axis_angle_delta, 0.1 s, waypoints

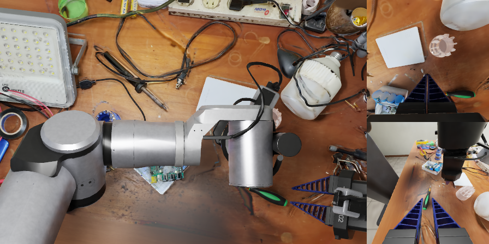R 228 -185 105, 0 86 -51, 100 0 -1, 25. L 325 -77 31, 19 -7 -98, -33 -94 0, 5. Camera 182 24 1011, 17 3 -99, 15 -99 0

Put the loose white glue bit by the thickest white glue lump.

right position: 0.1 0.2 0.4; rotation: 0.76 -0.52 -0.40 0.6; gripper: 2.5
left position: -0.1 -0.2 -0.4; rotation: -0.85 -0.19 -0.49 0.3; gripper: 0.0
